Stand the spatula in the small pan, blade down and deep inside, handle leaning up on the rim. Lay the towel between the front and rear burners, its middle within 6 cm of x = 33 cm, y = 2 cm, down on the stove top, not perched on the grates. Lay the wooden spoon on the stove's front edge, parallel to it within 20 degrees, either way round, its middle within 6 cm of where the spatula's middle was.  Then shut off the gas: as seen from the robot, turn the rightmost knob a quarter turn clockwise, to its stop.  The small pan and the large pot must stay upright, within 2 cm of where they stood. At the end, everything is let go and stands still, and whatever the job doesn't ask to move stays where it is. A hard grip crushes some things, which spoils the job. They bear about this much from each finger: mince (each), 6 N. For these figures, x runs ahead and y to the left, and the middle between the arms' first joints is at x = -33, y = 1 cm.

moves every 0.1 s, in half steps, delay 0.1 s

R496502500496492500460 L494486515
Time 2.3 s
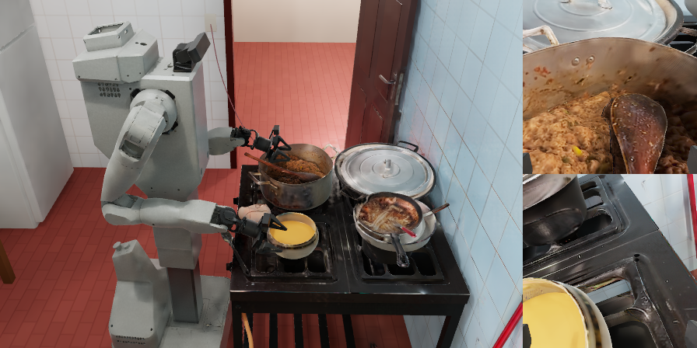C534 R517797571593535489477533408089e364789613 L528782692594534489489499401089e372790703

R492506499492486503460 L487470528
R486510498488476503463e463502387 L479448569
R479514494485472506484e457498364 L472434594500498500500
R475514495481464506500e456492354 L481452623502494502500
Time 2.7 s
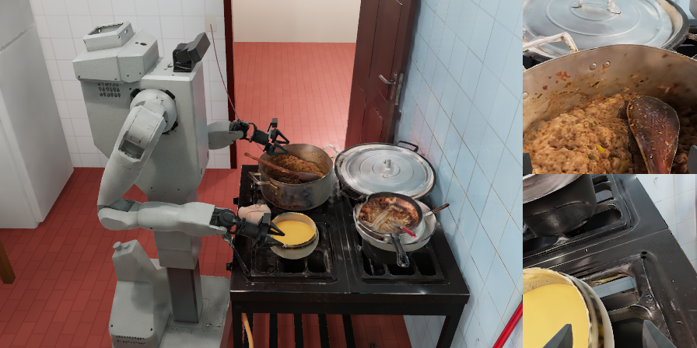C534 R516798572593536496485529406039e362790604 L525775702594534489490498401089e372790707

R474514497479458506500e462486355 L492478628500494504500e503492568
R474514497479456506500e469480361 L500496631500494504500e508490574
R474516497479458506500e475476364 L501502635503494506500
R473516493479458506500e481470367 L502502614500494504500
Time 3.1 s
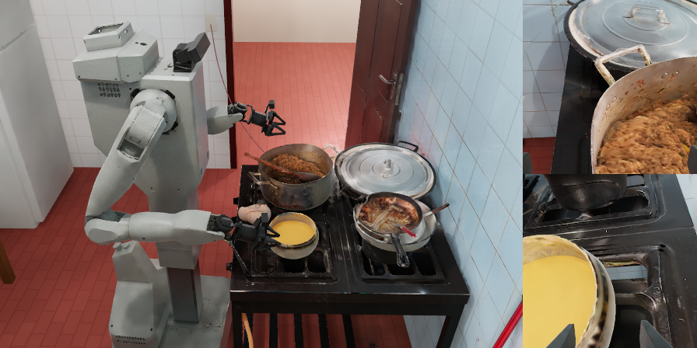C534 R513798573592538512504520402038e357789585 L524769726594534494494498400089e372788718

R473516493479458506500e486466373 L503502596500494504500
R473518491479460506500e492462376 L504502556e505490544
R475516491478462504500e497460382 L504502534e500488538
R475516493478462504500 L504500516
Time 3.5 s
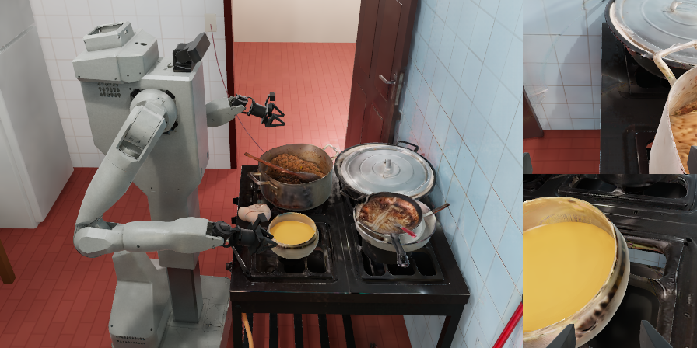C534 R508800573584543533532509406038e354783561 L524769748593537498498499400089e374787727

R475516493479462506500
R477514492481462506500 L500502496
R479514492480462504500 L500502496e494492515
R479514490480462504500 Le492490521
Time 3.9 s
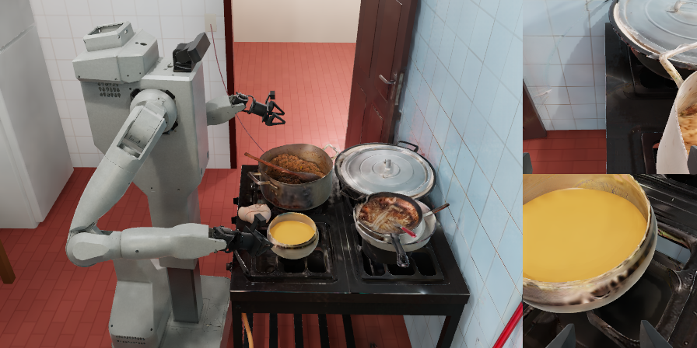C534 R504802573572551547556499417038e356774541 L524769750593537498498500400089e374785730

R477514492479462506500
R477514492479460506500
R479512492478458504500
R481510488478458502500 Le492488521
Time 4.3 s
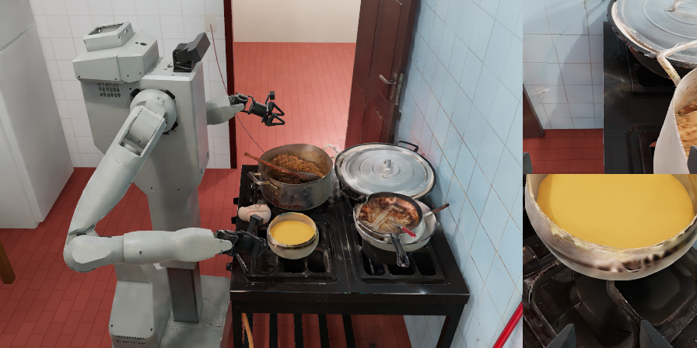C534 R498805574555560558577492436038e362765524 L523769749593537498498499400089e372784732

R479510488478456504500 Le491486525
R475512491476454505500
R479510488474452505500
R476508486474448505500
